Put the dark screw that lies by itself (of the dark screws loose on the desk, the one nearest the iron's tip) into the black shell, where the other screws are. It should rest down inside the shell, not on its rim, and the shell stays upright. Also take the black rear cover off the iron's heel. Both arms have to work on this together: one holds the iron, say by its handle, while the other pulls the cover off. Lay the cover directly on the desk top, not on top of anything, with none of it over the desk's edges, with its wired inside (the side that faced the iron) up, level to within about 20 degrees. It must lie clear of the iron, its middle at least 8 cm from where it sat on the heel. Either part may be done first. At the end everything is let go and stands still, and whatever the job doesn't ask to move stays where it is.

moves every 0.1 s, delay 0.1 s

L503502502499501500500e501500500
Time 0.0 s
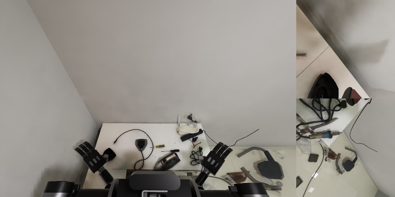C547 R627784348503534594600503496117e628778242 L387784354502536593600499498122e384779251

L511506507497504500500e503500501
L523512514495508500500e505501503
L535518520493512500500e508501505
L546524523492516499500e511502505
L558528524491519498500e513501506
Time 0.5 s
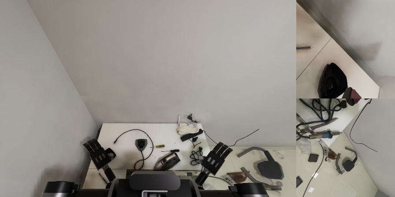C547 R627784348503534594600503496117e628778242 L406793364523547585597497475122e388780253

L568529523490521498500e516502508
L577529521490523497500e518501508
L587529516491525495500e519501509
L593526510492526494500e518500509
L597521503493528493500e519500509
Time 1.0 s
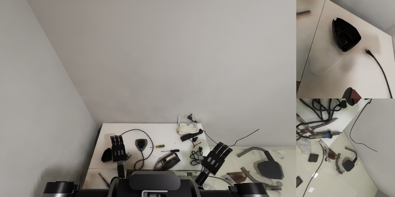C547 R627784348503534594600503496117e628778242 L448807371558556559577485439122e396780256

L598513496494527491500e519499508
L596506489496526490500e519499509
L593499484498525490500e518499508
L586493480498523489500e518498508
L577487479499521489500e516498507
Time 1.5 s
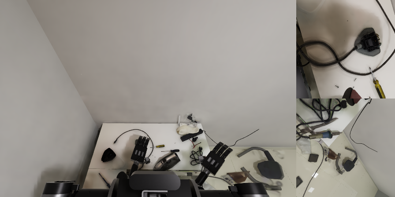C547 R627784348503534594600503496117e628778242 L499810363587545518535469412122e406780260

L566483479500518489500e514498506
L554482479500515490500e512498505
L542483482501512492500e510498504
L529486488501508494500e507499503
L516492493500504497500e504499502
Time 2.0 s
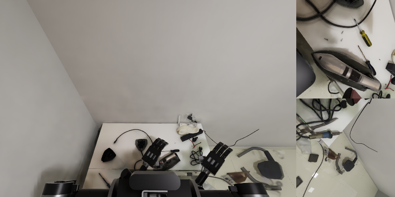C547 R627784348503534594600503496117e628778242 L526801352595530494505466406122e412779263

L506497497e501500501
hold
hold
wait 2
R497501502499497499500 L500501501500500500494
R495502504499494497500 L500502501500500500494
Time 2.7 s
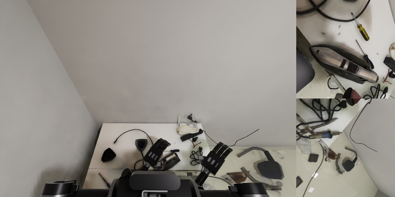C547 R627784348501535594600502498117e630778241 L527800351595529493504466406115e413778263

R492504506498490495500 L501502501
R489506508497486494500 L502503500
R486507510497483492494 L502504500500500499496
R484508512497480490494 L501504501500500500495
R482508514496477489500 L501505501e503499500
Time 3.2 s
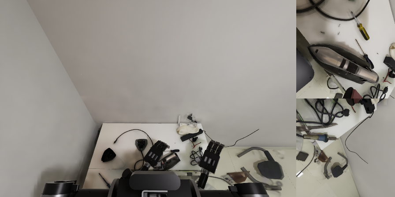C547 R619788355476542587594488531112e645774241 L528802352595529493504466406111e416778261

R481509515495476489500e540486501 L503505502
R482509515495476489493e538484503 L503505502500500500494
R482509515496476488493 L502505501500500500494
R482508516496476488500 L502505501
R482509517496475488500 L503505501
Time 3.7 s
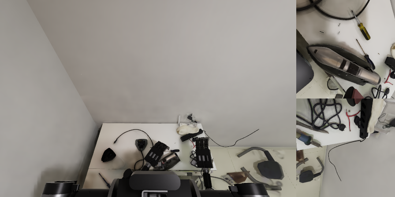C547 R607793363450558565565476572104e665766245 L530805353595529493504466406104e420776258

R482508517496475489493 L503506501500500500494
R482508516496476488493 L502506501500500500494
R482507517496476488500e522485523 L502506500e513494491
R483508518496476489500e518486526 L503505501e515492491
R483508518496476489494 L503504500498500497494e521489488
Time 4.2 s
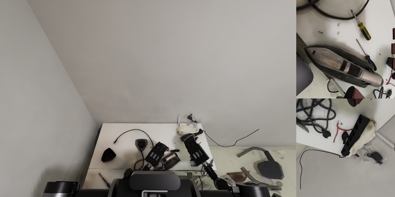C547 R596799372440574531519475595093e678757259 L531807353595529493503466406093e427773253

R482507518496476488494 L502505501499500500493
R483506518496477489500 L502506501
R484506518497478490500 L503504501
R481511514498481491493 L502504500500500499496
R478515509497484493493 L502504500
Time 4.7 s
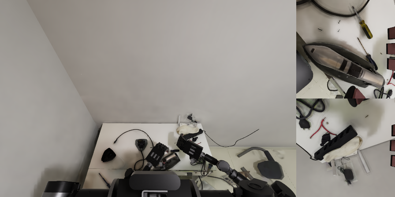C547 R585805379449586502475483595083e679755275 L532809354595529493503466406085e432770251

R479522501498491496500 L502504500e497503505
R480526496 L502503500e493505506
R484524492499499500496e482517493 L501502500
R488517493e486514492 L501501500
R494508496 L500501500
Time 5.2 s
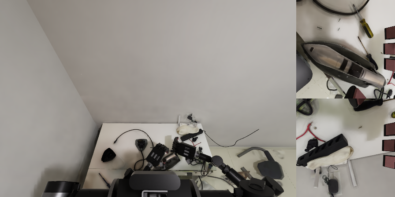C547 R578815378451587498469485594079e674759280 L533811354595529493503466406085e433770251

R498502498
hold
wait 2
R500501500 L502506501500500500495
R500501499 L505511502500501500495
R499501499 L506512502
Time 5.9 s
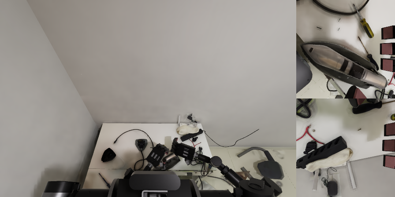C547 R577816377451587498469485594079e672761279 L534813354595529492503466406080e434769252

R499501499 L505511502
R499501498 L505510501e502500508
R500501498 L504509502e499502509
R500501499 L503508502
R499501499 L503507501
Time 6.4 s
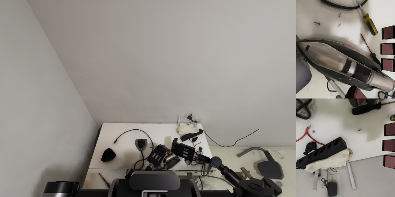C547 R577816377451587498469485594079e672761279 L536819355595529492503466406079e437768256

R499501499 L504506501500501500500
L503505501
R499502498 L501505502500500500490
R499503497500501500500 L499505502500500500490
R499502497 L499504501
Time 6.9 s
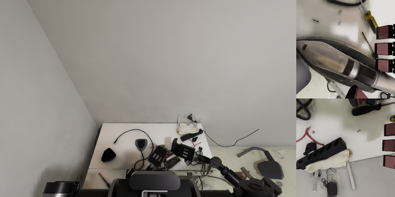C547 R577817376451587499470485594079e672761278 L537821356595529491502466406069e438767258

R498502497 L499504501
R498502497 L499503502500500500486
R498502497 L500501502500500500485
R498502497 L500500501
R498502498 L499499501
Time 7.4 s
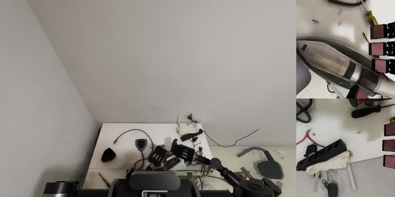C547 R576818375451587499470485594079e671762277 L536823356595529491502466406052e438768259

R499502498 L499500500500500500491
R499501498e497503495 L500500500500500500490
R499501498e497503495
R499502498
R499502498
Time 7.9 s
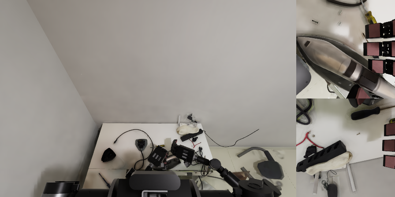C547 R575818373451587499470485594079e671762276 L536823357595529491502466406042e438768259

R499501498500501500500
R499501499
R498501498
R498501498
R499502498
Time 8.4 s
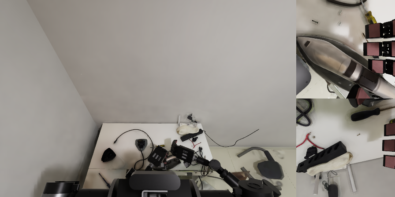C547 R575819373451587499471485594079e670763275 L536823357595529491502466406042e438768259

R499502498
R499501498
hold
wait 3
R498502496500503500500
R497504492500505500500
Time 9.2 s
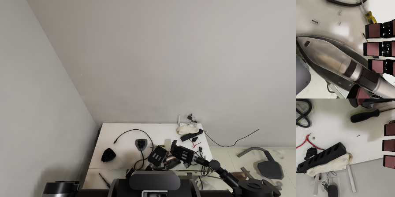C547 R574820372451587500473485595079e670763274 L536823357595529491502466406042e438768259

R496505490500504500500
R496505491500503500500
R497504492501503500500
R497503493500503500500e490509484
R497503493500503500500e488510482
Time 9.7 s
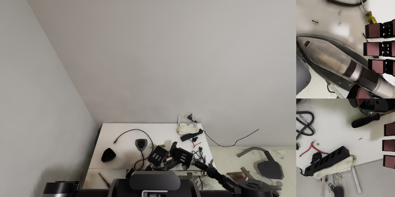C547 R573822368451587503479485597079e668765269 L536823357595529491502466406042e438768259

R498503494500503500500
R498503495500502500500
R498502496500502500500
R497502497
R497502498
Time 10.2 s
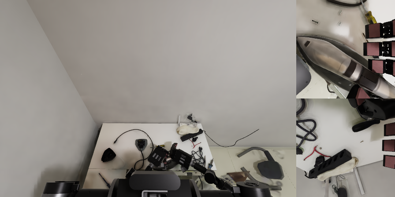C547 R571823365451587505483485597079e663769263 L536823357595529491502466406042e438768259

R497501499
R497501499
R497501500
R498502500
R498501499
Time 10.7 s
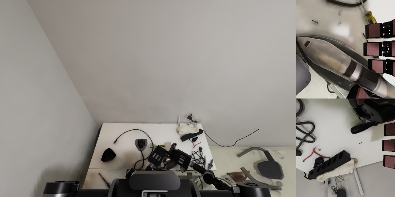C547 R570824365451587505483485597079e661770262 L536823357595529491502466406042e438768259

R498501499
R498501500500500500490
R498501500500500500490
R498501500
R498501500
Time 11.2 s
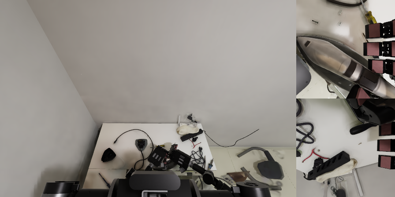C547 R569824365451587505483485597069e660770262 L536823357595529491502466406042e438768259

R498500501500500500493
R499500502500500500492
R500500502500500500493
R499500502500500500492
R499500502500500500494
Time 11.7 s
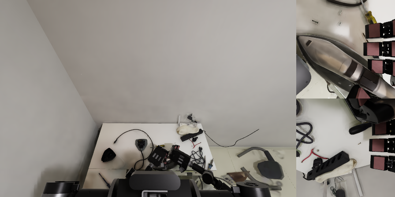C547 R568824366451587506483485597053e660771263 L536823357595529491502466406042e438768259

R500500501500500500494
hold
hold
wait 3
R502500501
R504499501
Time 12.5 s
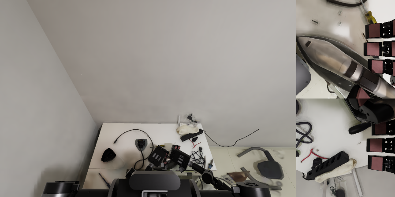C547 R569824366451587505483485597047e660770263 L536823357595529491502466406042e438768259

R505499502
R505499502
R506499503
R507499503
R507499503
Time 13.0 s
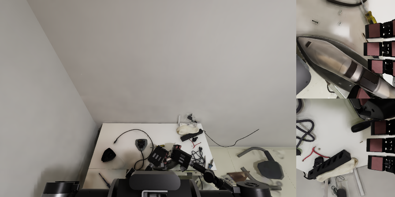C547 R572824367451587505483485597046e663769265 L536823357595529491502466406042e438768259

R507499502
R506499502
R504499502
R504499501
R504499501
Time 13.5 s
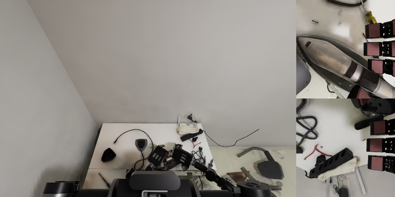C547 R575823368451587505483485597046e667766267 L536823357595529491502466406042e438768259

R504499502
R504499502
R503500501
R503500501
R503499501
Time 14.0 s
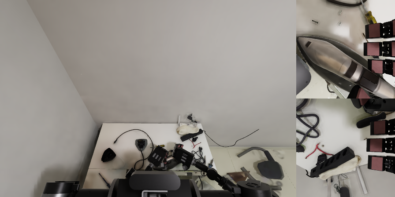C547 R576823368451587505483485597046e668765268 L536823357595529491502466406042e438768259

R502500501
R501500501
R502500500e498502496
R503500500e498501495
R502500501
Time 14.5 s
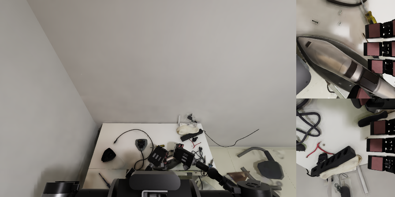C547 R577823369451587505483485597046e669765267 L536823357595529491502466406042e438768259

R502499501
R502499501
R502499501
R503499501
R503500501
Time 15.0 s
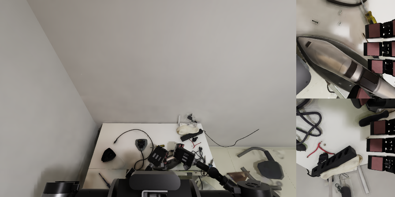C547 R578823369451587505483485597046e669765267 L536823357595529491502466406042e438768259

R502500501
R501499501
hold
hold
hold
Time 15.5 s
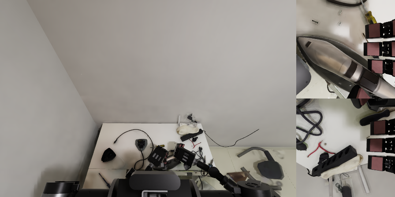C547 R579823369451587505483485597046e669765267 L536823357595529491502466406042e438768259

hold
R497501497500500500525
R493501494500501500525
R491501493500501500508
R494500495
R494500497500500500506
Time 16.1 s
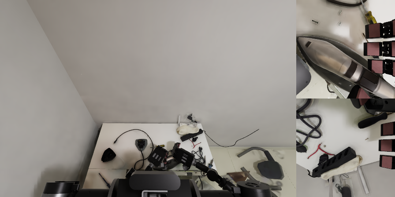C547 R576823367452587506484485598073e666767265 L536823357595529491502466406042e438768259

R493501497500500500506
R493501496
R494501497
R494501497
R494501497
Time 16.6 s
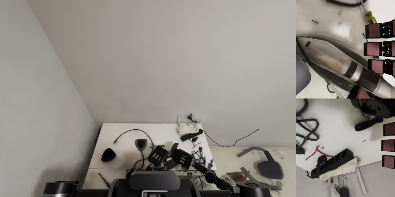C547 R573823366452587506484485598076e663769262 L536823357595529491502466406042e438768259

R496501498
R496501499
R496501499
R496501498
R497501499
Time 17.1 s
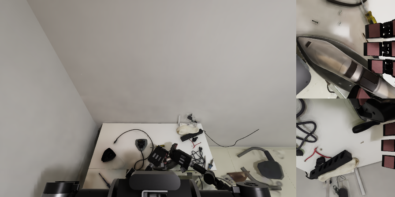C547 R571824365452587506484485598076e661770261 L536823357595529491502466406042e438768259

R497501499
R497500499
R498500499
R498501499
R498501500500500500487
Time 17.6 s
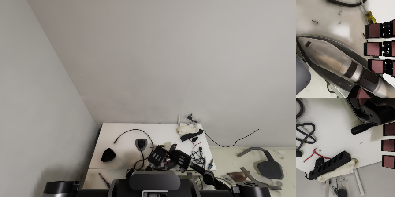C547 R570824365452587506485485598069e660771261 L536823357595529491502466406042e438768259

R498500501500500500487
R498500501
R498500501
R499500501500500500492
R499500502500500500492
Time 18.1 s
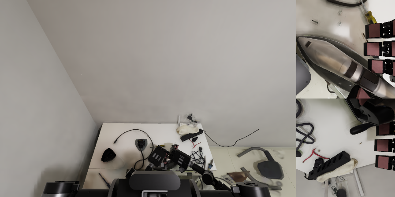C547 R569824365452587506484485598055e659771261 L536823357595529491502466406041e438768259

R499500502
R499500502500500500491
R499500502500500500492
hold
R500500501500500500493
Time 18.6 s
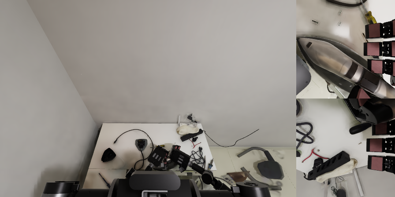C547 R569824366452587506484485598047e658771261 L536823357595529491502466406042e438768259

R500500500500500500493
hold
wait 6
R501499501
R503499501
R505499502
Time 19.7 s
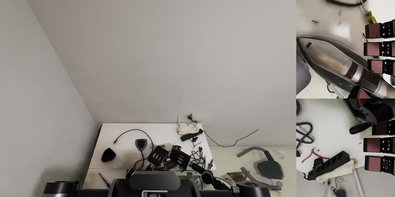C547 R569824366451587506484485598040e659771262 L536823357595529491502466406042e438768259

R505499502
R507499503
R508499503
R505500502
R504500502
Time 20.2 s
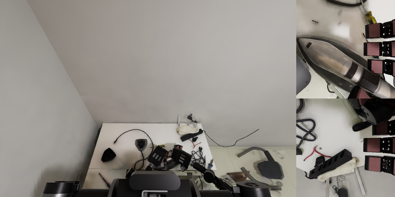C547 R572824367451587506484485598039e662769264 L536823357595529491502466406042e438768259

R506499502
R507499502
R504499501
R504499501
R504500502
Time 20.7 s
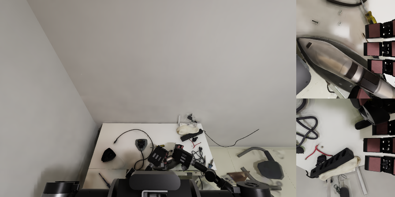C547 R575823368452587506484485598039e665768265 L536823357595529491502466406042e438768259

R504500502
R504499501
R504499501
R503500501
R503500501
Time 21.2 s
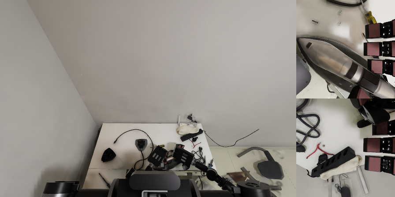C547 R576823369452587506484485598039e667766266 L536823357595529491502466406042e438768259

R502500501
R502500501
R502500500
R502500500
R503500501
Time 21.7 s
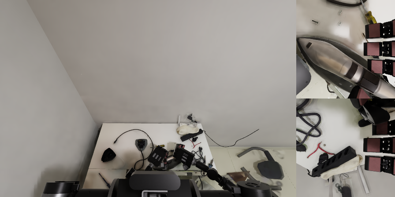C547 R577823369452587506484485598039e668766266 L536823357595529491502466406042e438768259

R503499501
R502499501
R502500501
R503500501
R503500501
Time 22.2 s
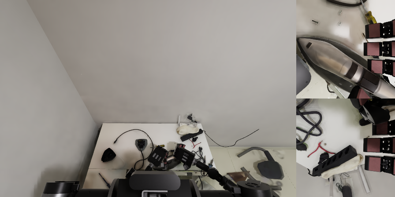C547 R579823369452587506484485598039e669765267 L536823357595529491502466406042e438768259

R502500500
hold
hold
hold
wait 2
R502497501 L500500500500500500538
